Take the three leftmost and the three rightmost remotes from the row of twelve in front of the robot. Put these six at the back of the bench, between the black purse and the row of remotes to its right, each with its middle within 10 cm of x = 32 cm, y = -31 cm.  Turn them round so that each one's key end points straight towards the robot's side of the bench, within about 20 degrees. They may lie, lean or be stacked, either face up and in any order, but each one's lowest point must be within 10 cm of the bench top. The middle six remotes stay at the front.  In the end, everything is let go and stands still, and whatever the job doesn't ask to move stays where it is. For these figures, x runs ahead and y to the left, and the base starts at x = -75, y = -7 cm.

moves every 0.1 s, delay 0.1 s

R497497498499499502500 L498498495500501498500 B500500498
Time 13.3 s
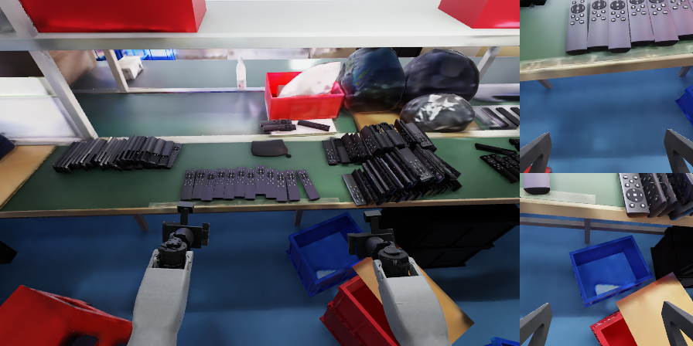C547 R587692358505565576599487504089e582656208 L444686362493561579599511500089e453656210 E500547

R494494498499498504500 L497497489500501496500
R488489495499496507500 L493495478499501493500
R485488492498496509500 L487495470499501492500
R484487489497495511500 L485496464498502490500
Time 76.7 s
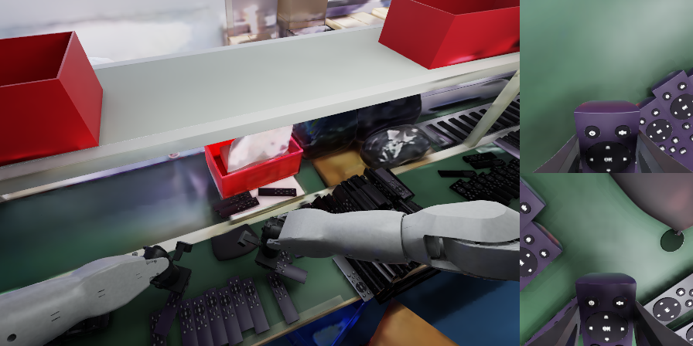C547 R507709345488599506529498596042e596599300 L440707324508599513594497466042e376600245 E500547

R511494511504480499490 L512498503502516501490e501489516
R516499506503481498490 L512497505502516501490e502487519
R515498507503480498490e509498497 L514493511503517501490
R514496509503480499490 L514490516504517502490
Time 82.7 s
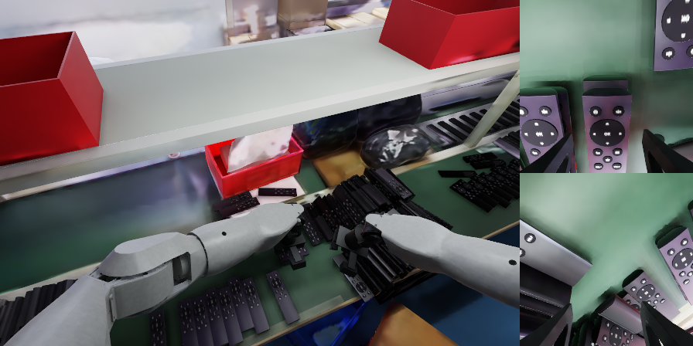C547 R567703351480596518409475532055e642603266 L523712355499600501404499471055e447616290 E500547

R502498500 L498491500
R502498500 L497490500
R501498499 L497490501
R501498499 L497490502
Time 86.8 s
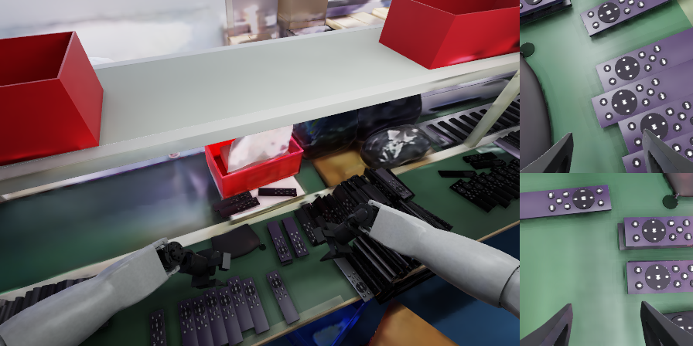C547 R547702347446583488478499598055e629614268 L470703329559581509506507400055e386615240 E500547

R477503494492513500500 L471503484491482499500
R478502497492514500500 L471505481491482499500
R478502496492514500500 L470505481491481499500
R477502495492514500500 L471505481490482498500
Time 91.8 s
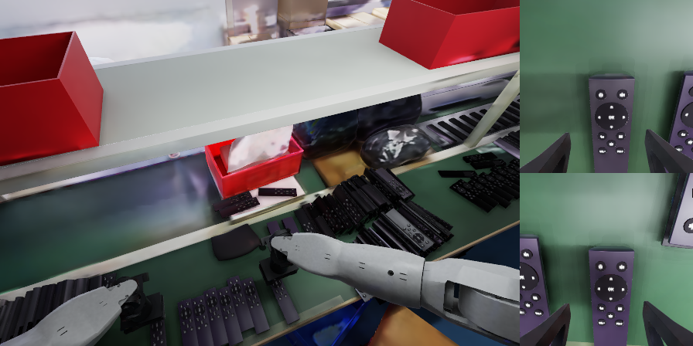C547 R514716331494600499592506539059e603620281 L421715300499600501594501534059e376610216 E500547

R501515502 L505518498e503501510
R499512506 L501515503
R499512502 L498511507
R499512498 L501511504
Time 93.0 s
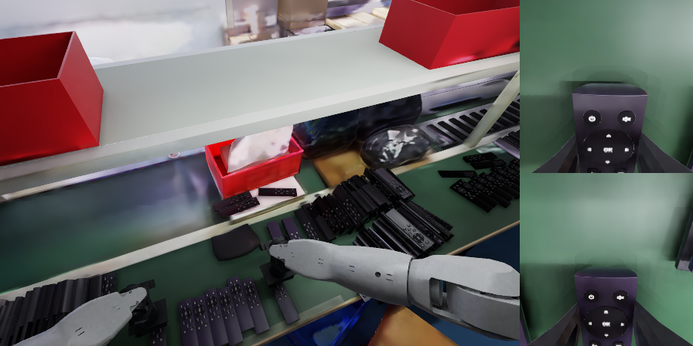C547 R514724333495600500592505539042e600620283 L423725299500600500594500534042e378612220 E500547

R500494497 L501492499
R500487497 L500486499
R500474498 L500473500
R501464501 L498464501
R503474504 L497475501
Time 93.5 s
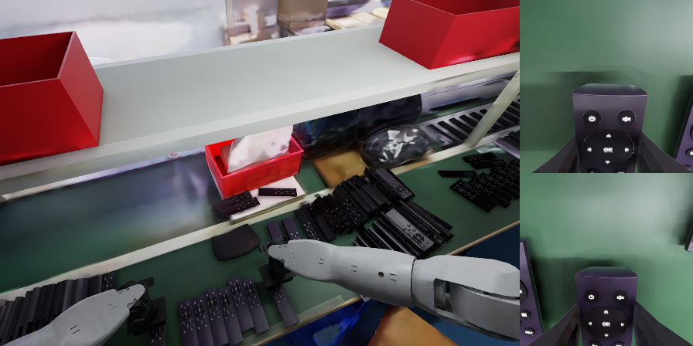C547 R513718329495600498592506539042e601619283 L424717300500600500594500534042e376609220 E500547

R504486508e507488507 L497490500e494489503
R503495505e503491505 L498499499e497494503
R502496502 L501500497
R501496504 L500497502
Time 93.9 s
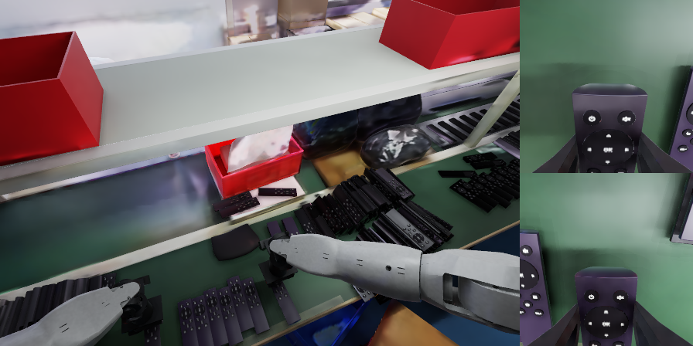C547 R514715330495600498592506540042e603616284 L422715298499600499594501534042e373605220 E500547

R501496503 L501497503
R501496502 L501498501
R501497502
R501497502
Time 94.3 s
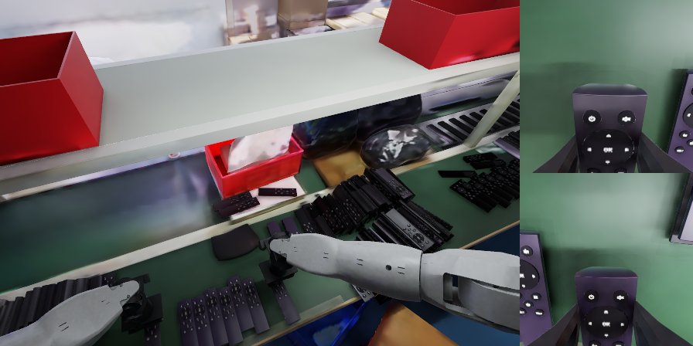C547 R514715331495600498592506539042e604616284 L422714300499600500594501534042e373605221 E500547

R501498501
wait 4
R500490500501496500490 L502491501500502500490
R500480501501491500490 L503483502500505500490
R501475503502485501490 L507479503501509499490
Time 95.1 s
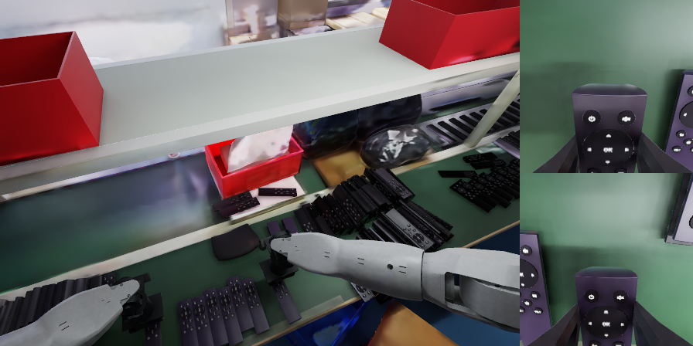C547 R514713331495600498591506542042e604615285 L423713300500600500594500533042e373605221 E500547

R502476506504481502490 L505479504501511500490
R504480507505480502490e513476512 L505482506502513500490
R506484504505480501490e512477510 L508485506502515499490e493485510
R506487506505481501490 L509489505503517498490e494485511
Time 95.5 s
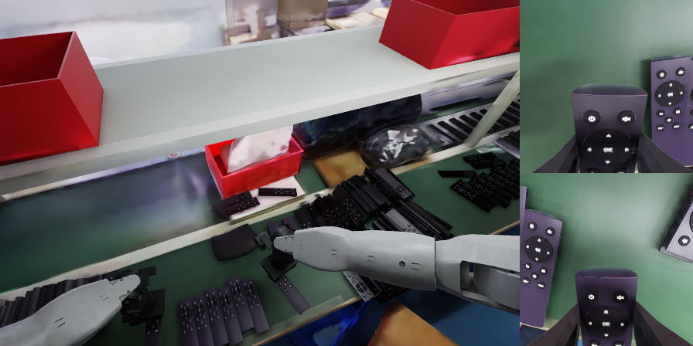C547 R515706332491600502574505567041e609607289 L427706302502600502599498516042e371601223 E500547

R505490508506481502490 L507489508504517499490
R506493510506481501490 L505490512506516500490
R506496509505480500490 L508494510505516499490
R505495511505480500490e503488505 L511498505504516499490
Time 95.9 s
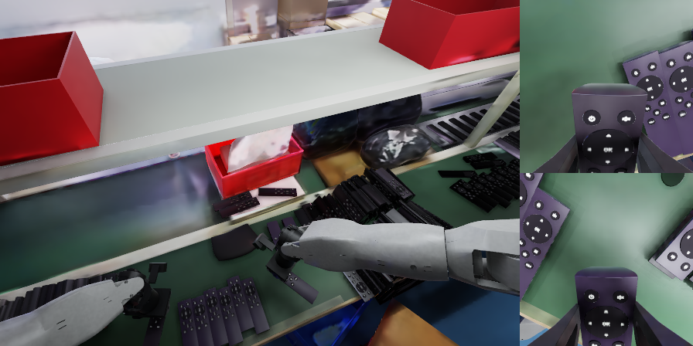C547 R517704334488599505556503583041e612601292 L430704305505600508600496495042e370599225 E500547

R504494513505480500490e502491503 L511499504504516499490e499494510
R504496511504481499490 L513498507504516500490e500493513
R509502505502481497490 L513494512504516500490
R509498512504480497490e501495501 L510492517505516501490
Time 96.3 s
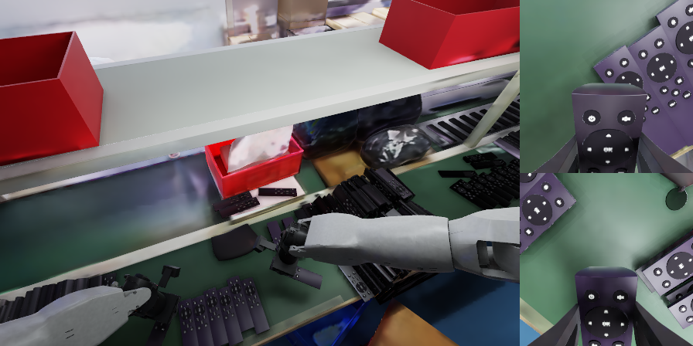C547 R522705336489599505526498596041e613596295 L435705306509599511595495469042e370598228 E500547

R501493515505480500490e501499499 L512495514503516501490
R504498511503481499490 L514499508501516502490
R510502507502481498490 L517499507501516502490e505497521
R511502510503480497490e502500498 L516498510502516503490e504495523
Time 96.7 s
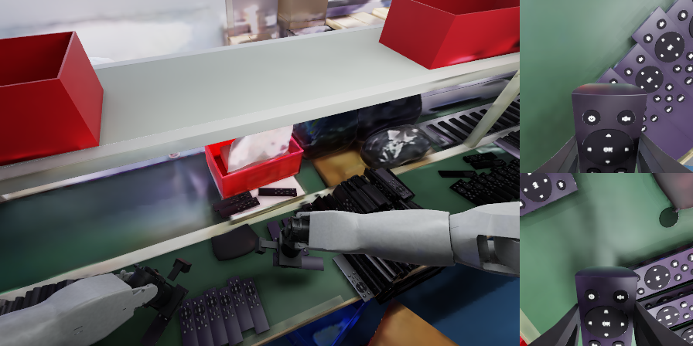C547 R522703341487599507498493600041e613594296 L440705309509599512586498449042e371598233 E500547

R507499511503480498490 L516494516503518503490
R507499512503481499490 L515492521504518503490
R509500510503480498490e502499499 L517493519503516502490
R508499511503480498490 L517496514502516502490e507493527
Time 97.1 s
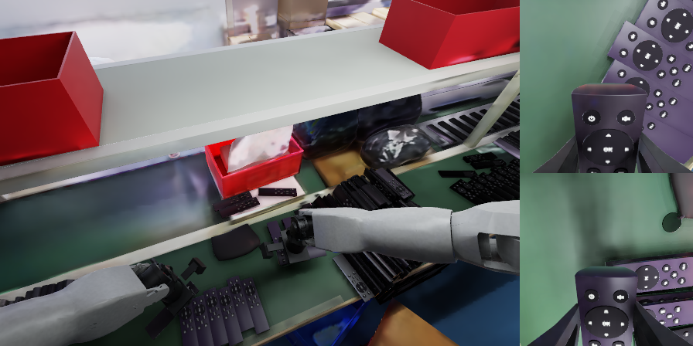C547 R525703346487599508468489594041e613593296 L446704314510599513571502430042e373597241 E500547

R508499511503481498490 L516498511502516503490e507491528
R509501509502480498490e501501498 L518496515502518503490e508490530
R507499511503480498490e502504496 L519492523504519502490
R507499510503481498490 L521491525505517501490
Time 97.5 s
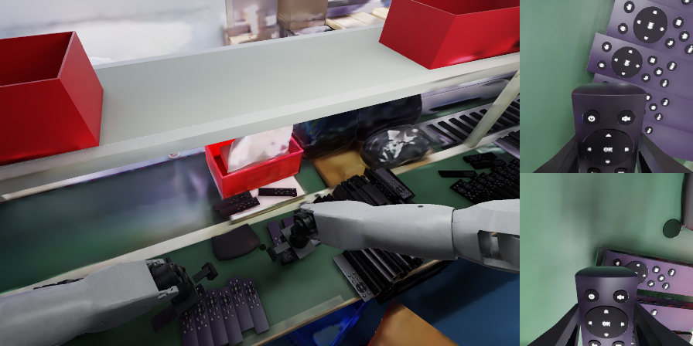C547 R527702352487599509443485581041e613593296 L452706315509599510553504415042e376596250 E500547

R510503507502481497490 L519493520504516502490
R510502506501480497490e500504497 L518497514502516503490
R507498511502480497490e499508495 L519497513502516502490
R503498511501481498490 L520495516503516501490e512503515
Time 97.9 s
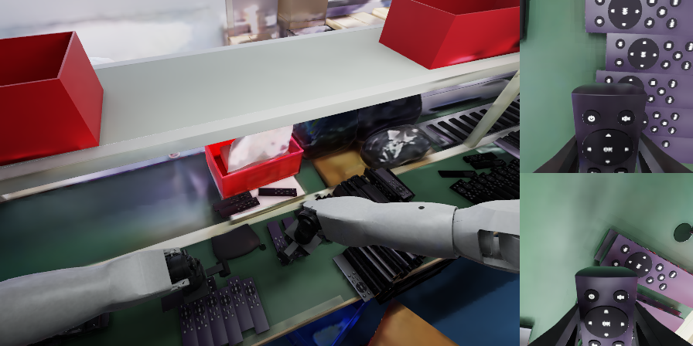C547 R530701356487599508422485561041e614593296 L459705320509599511532507406042e380595258 E500547

R508504504500480495490 L519495517503516502490e512506512
R508501507500480494490e494506499 L518498515503516502490
R502496510500480496490e494511496 L519502507501516502490
R499498509500481498490 L520499508501516502490
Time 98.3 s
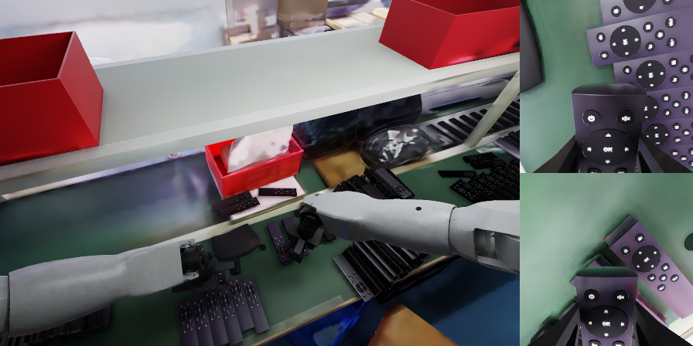C547 R534701360491599505408490537041e612595296 L465705324509599511509510401042e384596264 E500547

R506506501499480495490 L520495517503516502490e514508510
R504505502499480495490e491509498 L520493521503517502490e515511507
R500503505499479496490e490514496 L519499513502516502490
R498507506499480498490 L517506500498516504490
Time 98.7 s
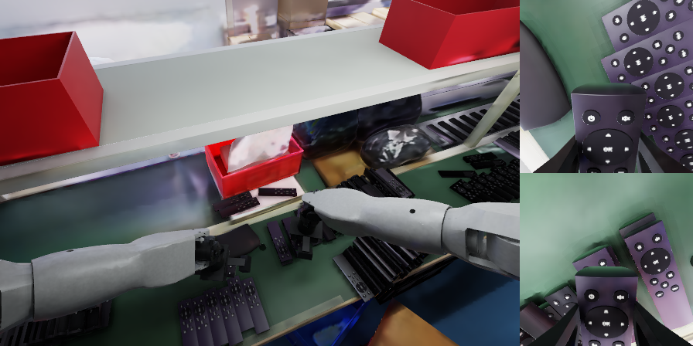C547 R536702362497600503401496509041e609597296 L472703332509599513486514402042e390597270 E500547

R502515499498480497490 L518501506499516504490
R501515499498480497490e488513496 L520494517501516503490e517510509
R499512501499480498490e488517494 L521491522503516502490e517514505
R496515500499485500490 L519499512501516502490
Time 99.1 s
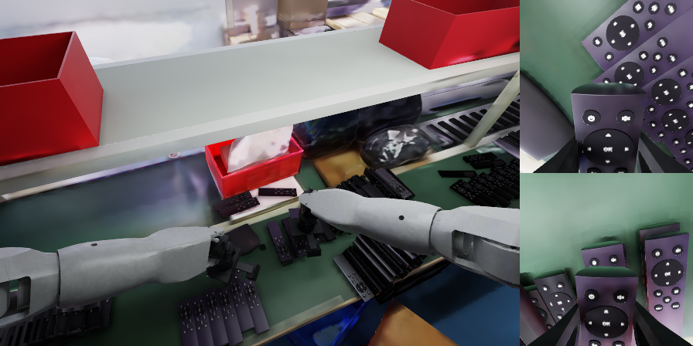C547 R538706364500600502401500484041e606600295 L478702335507599511466512407042e395599275 E500547

R499521493498488499490 L516508497496517504490
R499519494499493499490 L517504503497517503490
R497513497e491515492 L519495515500516503490e519512506
R496509499500500500514e493515491 L519491520502515502490e518515503
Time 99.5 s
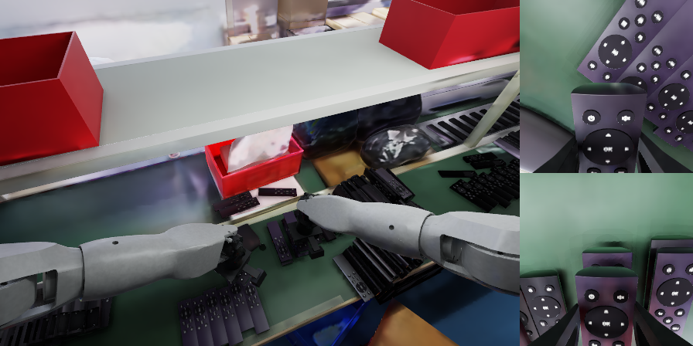C547 R538712364500600501405501470041e603604294 L484704337503600505442506419042e402602279 E500547

R497510494 L518498510499516502490
R499508493499499499515 L516508497496517503490
R498504495499499499506 L517504504498516503490e520509506
R497493498 L520497514500516502490e521510506
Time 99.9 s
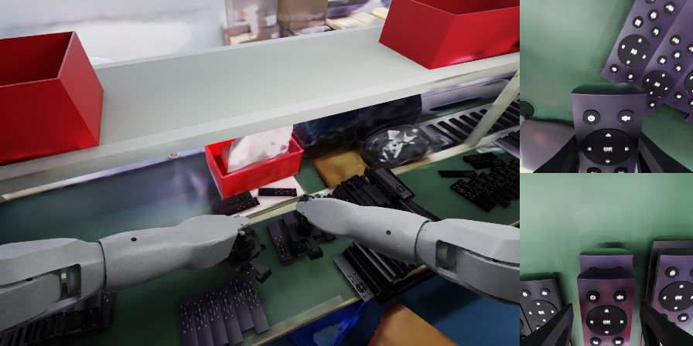C547 R538715364500600501404500471055e602607293 L489705339500600502425501434042e409605282 E500547

R497485498 L522496515500516501490
R502477496 L523501510498516501490
R509471497 L525500512499516501490
R525473496501502501500 L528500516500514501490e531510508
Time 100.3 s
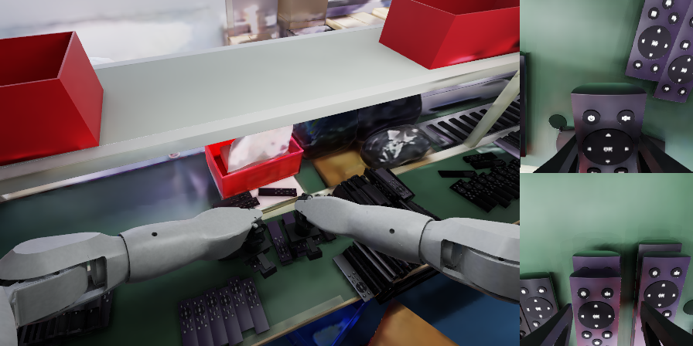C547 R537708361500600500405500470055e607605292 L497706345500600500412500452042e418607286 E500547

R533479492502504501500 L531501519501512501490e534513506
R538488489502508502500 L534507518500508500490
R535493488502510503500 L535514512499507500490
R530497487502512504500 L536514513500504499490
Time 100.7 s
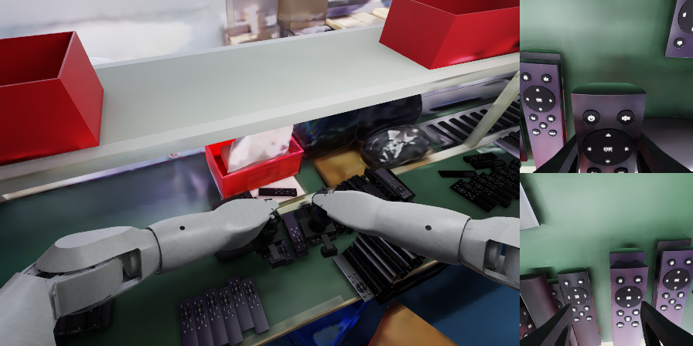C547 R548701360497600503403498477055e618601288 L506706353498600501407499463042e429610289 E500547

R526499486502514504500 L535511516e544511503
R522501487502515505500 L530513514e542512500
R520502488502515506500 L526517509
R519502489502515506500 L516517502
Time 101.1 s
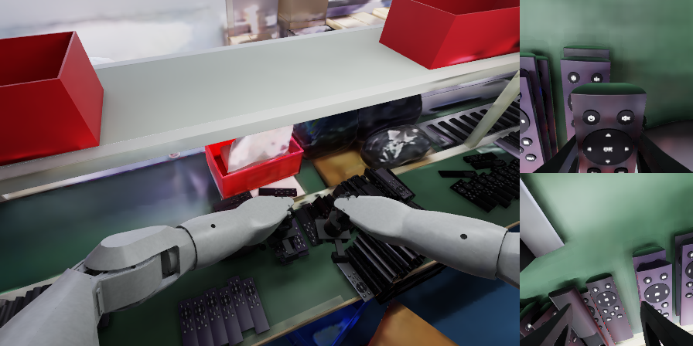C547 R558700356490599509400490499055e630600280 L519712360499600502406500465042e445614291 E500547

R518502488502515506500 L508514499
R515502489501515507500e518505476 L503509498499500500514
R513502490501515507500e516505477 L499506500
R511504489500513506500 L499503500500500500514
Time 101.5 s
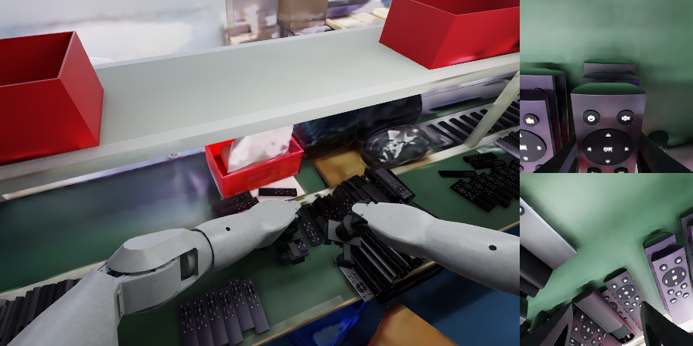C547 R563699355483597516404480520055e638601272 L521716360499600501406500465050e451616291 E500547

R510504488500510505500 L500501499500501500505
R509503490500507504500 L500493499
R508501493500506503500 L500486499
R506500495500503501500 L501481499e489498499
